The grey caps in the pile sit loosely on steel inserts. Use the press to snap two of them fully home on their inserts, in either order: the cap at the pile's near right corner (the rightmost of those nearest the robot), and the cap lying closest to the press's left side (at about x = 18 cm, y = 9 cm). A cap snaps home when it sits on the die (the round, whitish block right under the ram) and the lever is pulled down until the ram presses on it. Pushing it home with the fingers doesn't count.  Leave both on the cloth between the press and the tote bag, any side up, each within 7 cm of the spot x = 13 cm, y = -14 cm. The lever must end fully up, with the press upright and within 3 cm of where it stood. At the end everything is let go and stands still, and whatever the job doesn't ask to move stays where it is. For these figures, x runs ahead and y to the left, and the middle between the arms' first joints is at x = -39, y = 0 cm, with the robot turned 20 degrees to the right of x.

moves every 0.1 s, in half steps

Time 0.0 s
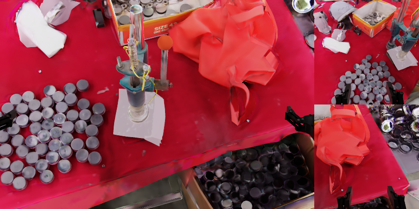C566 R587726350493558581600500508070e595719223 L419695336536559573590499456071e413696219

L498508502e502502500
L495528511498496500500e508510503
L493560521494490497500e517522508
L500588530493488495500e527532511
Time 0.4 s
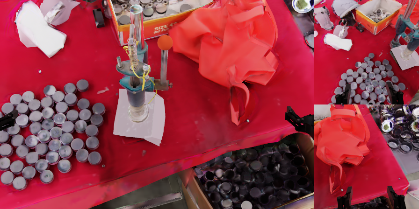C566 R587726350493558581600500508070e595719223 L418701338533560573592499460071e414697219

L512610538493490495500e536540516
L529626544490492497500e542544521
L549636546490492497500e547546526
L575636547490496497500e553546529
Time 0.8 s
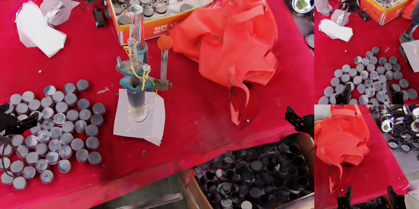C566 R587726350493558581600500508070e595719223 L423729348527565571595495468071e423707224

L595630546492500499500e554544533
L613616548494504503500e554540537
L622598543496508503500e552534536
L622574539500510504500e546528534
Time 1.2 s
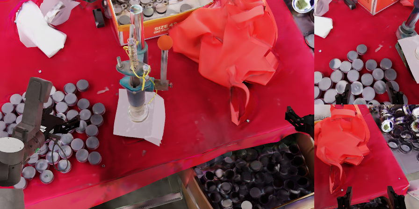C566 R587726350493558581600500508070e595719223 L443751356526568568594497467071e433714230

L609554533502508504500e541522529
L588536525502508504500e531516524
L555518515500506502500e518508516
L523506507e507504509
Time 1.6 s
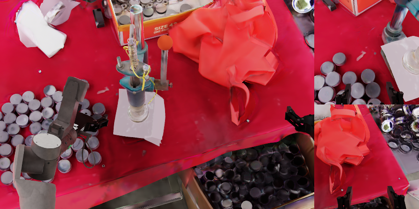C566 R587726350493558581600500508070e595719223 L457758360528568567593500463071e439717234

L506500503
hold
hold
hold
L502506504500500500465
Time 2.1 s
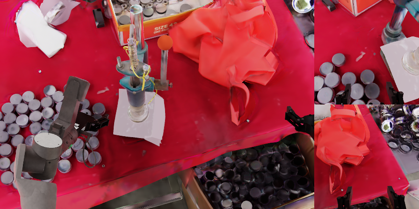C566 R587726350493558581600500508070e595719223 L458758361528569567593500462065e439717234

L503510508500500500465
L505514511500500500476
L505514511502500500494
L505514509
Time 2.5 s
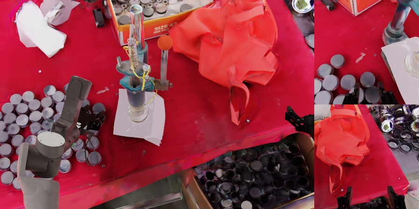C566 R587726350493558581600500508070e595719223 L458760362527568568593500463037e440717236

L503514508
L503514508
L503514508
L507516513
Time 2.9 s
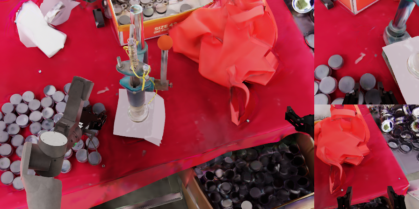C566 R587726350493558581600500508070e595719223 L459763364527568568593500463037e441718237

L508516517
L508516515
L506514515
L505510511
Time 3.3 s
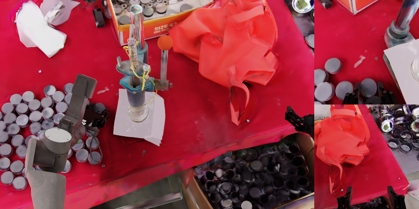C566 R587726350493558581600500508070e595719223 L460766367527568568593500463037e442718240

L503508508
L502504504500500500463
L500500502500500500463
L500500500500500500466
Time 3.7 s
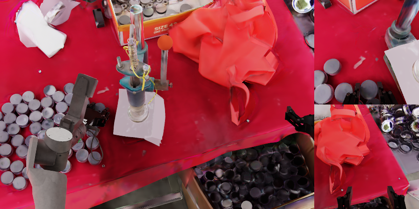C566 R587726350493558581600500508070e595719223 L460767367527568568593500463034e443718241

L500498500500500500466
L500498500500500500466
L500492500
L500486502
L500476502
L500470502
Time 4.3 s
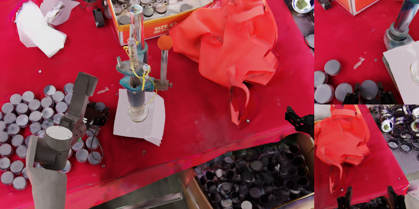C566 R587726350493558581600500508070e595719223 L461765367527569567593500463034e442718241

L498466502
L498468502
L498468502
L498466502
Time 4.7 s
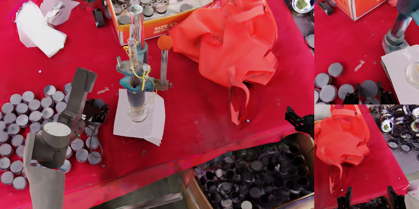C566 R587726350493558581600500508070e595719223 L461759367527569567593500463034e441718241

L498478504
L498490504
hold
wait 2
L506496499502506498490e494498497
